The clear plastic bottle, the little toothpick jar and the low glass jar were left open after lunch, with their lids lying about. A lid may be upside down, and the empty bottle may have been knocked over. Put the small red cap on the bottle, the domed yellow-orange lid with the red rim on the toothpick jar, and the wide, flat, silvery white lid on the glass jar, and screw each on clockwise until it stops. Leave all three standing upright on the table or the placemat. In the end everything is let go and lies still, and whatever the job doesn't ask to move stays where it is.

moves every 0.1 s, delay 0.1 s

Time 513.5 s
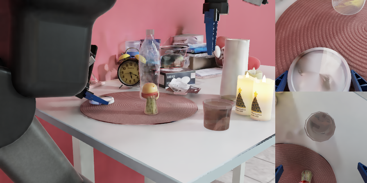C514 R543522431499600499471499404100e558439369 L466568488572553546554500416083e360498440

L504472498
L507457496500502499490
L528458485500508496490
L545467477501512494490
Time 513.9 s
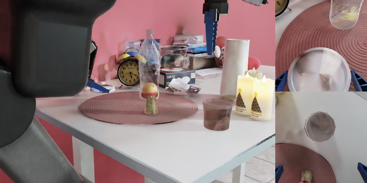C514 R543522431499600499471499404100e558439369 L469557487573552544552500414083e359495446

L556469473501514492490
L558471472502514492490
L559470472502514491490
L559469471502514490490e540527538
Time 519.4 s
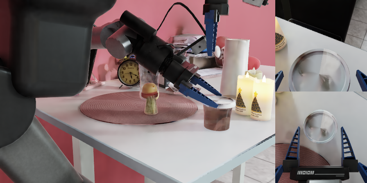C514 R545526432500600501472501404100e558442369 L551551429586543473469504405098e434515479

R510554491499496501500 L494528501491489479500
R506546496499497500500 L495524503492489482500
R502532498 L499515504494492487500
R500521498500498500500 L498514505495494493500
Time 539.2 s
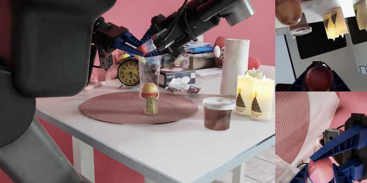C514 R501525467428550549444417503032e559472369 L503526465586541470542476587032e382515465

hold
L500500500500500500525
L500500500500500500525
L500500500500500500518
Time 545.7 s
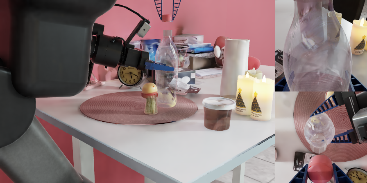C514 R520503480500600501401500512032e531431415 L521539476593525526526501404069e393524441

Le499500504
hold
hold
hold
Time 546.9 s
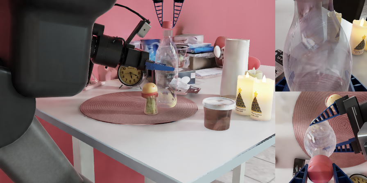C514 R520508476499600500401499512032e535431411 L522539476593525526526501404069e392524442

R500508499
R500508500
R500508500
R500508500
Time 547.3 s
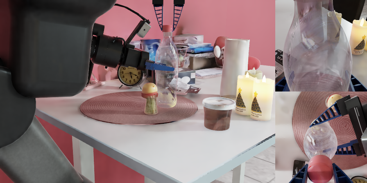C514 R520511475499600500401499513032e535432411 L521539476593525526526501404069e392524442

R500505500
R500502500
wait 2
R500501500500511500490
R500502500500522500490
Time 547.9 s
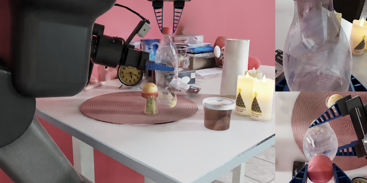C514 R520512475499600500401499516032e535433412 L521539476593525526526501404069e392524442

R500502500500525500490
R500501500500525500490
R500501500500525500490
R500501500500526499490
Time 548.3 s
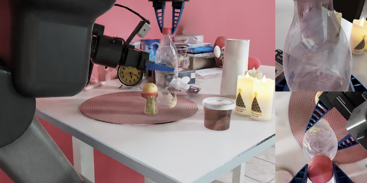C514 R521513475499600500415499552032e535431411 L521539476593526526526500404068e392524442

R500501500500525499490
R500501500500524500490e501504502
R500501500500525500490e502506502
R499501500500526501490
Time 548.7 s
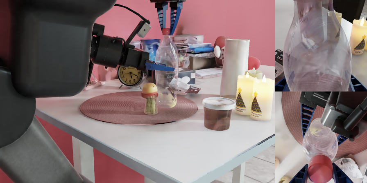C514 R521513475500600500441500581032e534431412 L522539476593525526526500404068e392524442

R499502500500525500490
R499502500500525500490
R499501501500525500490
R499502501500525500490
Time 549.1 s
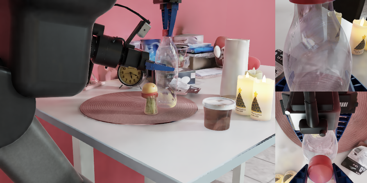C514 R521514475500600500482500598032e534431412 L522539476593526526526501404068e392524442

R499502501500525500490e501506502
R499501501500525500490e502507502
R499501500500525501490
R499501500500525501490
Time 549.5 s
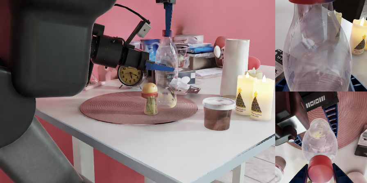C514 R521514475500600500517500599032e533431413 L521539476593526526526501404068e392524442

R499501501500525500490
R500501501500525500490
R500502501500525500490e501505502
R500501501500526500490e502506502
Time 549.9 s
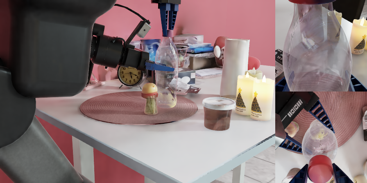C514 R520514475500600500553500584032e532431413 L521539476593526526526501404068e392524442

R499501501500525501490
R499502501500525500490
R500502501500525499490
R500500500500500500490
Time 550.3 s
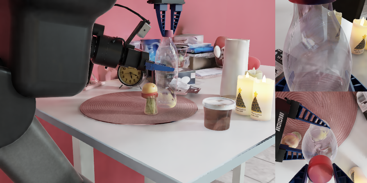C514 R520514475500600499584500554033e532431414 L521539476593526526526501404068e392524442

R500500500500500500490
R500501500500508500490
hold
hold
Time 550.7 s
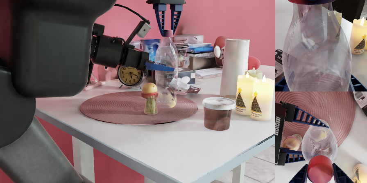C514 R520514475500600500584500554032e532431414 L521539476593526526526501404068e392524442

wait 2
R500501500500502500490
R500501500500506500490
R500501500500510500490
R500501500500511500490
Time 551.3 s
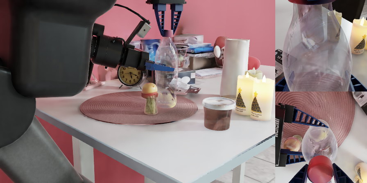C514 R520514475500600500587500549033e532431414 L521539476593526526526501404068e392524442

R500500500500511500490e503506501
R501500500500506500490e504506500
hold
hold
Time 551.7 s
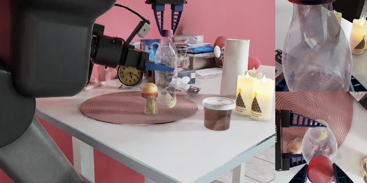C514 R520514475501600499592500539033e532432414 L521539476593526526526501404068e392524442

hold
R501501500500501500514 L500500500499499500534
R501501500500501500512 L500500500499499500534
R501501500500500500507 L500499501500500500524
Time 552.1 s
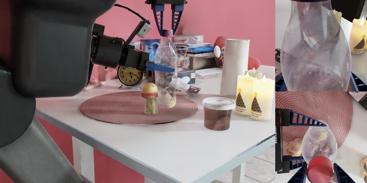C514 R520514475500600500592500539039e532432414 L521539476593526526527500404085e392524442

L500499501500500500506
hold
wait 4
R500489500 L498500500
R500479500 L496499500
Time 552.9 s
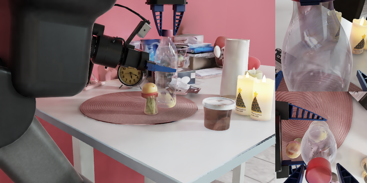C514 R520514475501600499592500539043e532432414 L521539476593526526527500404100e392524442

R499474501 L483498497500502500500
R499476501 L471497494501504500500
R499483501 L470499494501504501500
R499488501 L474499495500503501500e471482515
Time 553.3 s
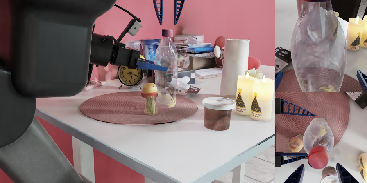C514 R520506475501600499592500539043e531429413 L514538474594525523523500403100e384520444

R499494500 L482499497e480486513
R499497500 L489501496501503501500
L495501497
L498501499e498499497
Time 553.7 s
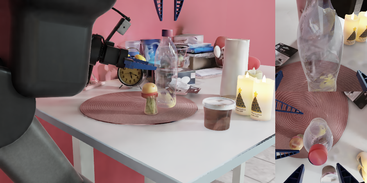C514 R521504475501600500592499538043e531428413 L507537473595526520520500402100e376515449

Le500501495
hold
hold
hold
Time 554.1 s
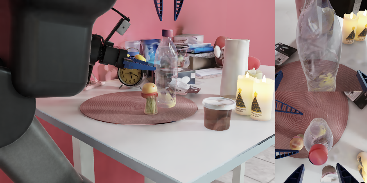C514 R520503475501600500592500539043e531428413 L507537473595526519520500402100e376515448

hold
hold
hold
hold
hold
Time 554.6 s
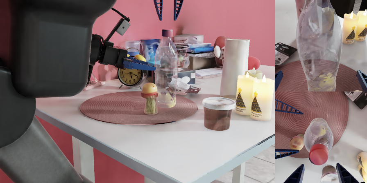C514 R520503475501600500592500539043e531428413 L507537473595526519520500402100e376515448

hold
hold
hold
hold
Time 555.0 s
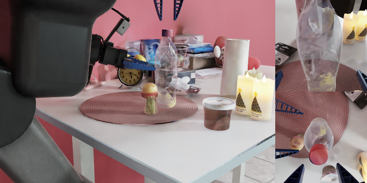C514 R520503475501600500592500539043e531428413 L507537473595526519520500402100e376515448

hold
hold
hold
hold
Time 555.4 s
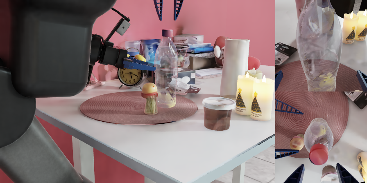C514 R520503475501600500592500539043e531428413 L507537473595526519520500402100e376515448

done
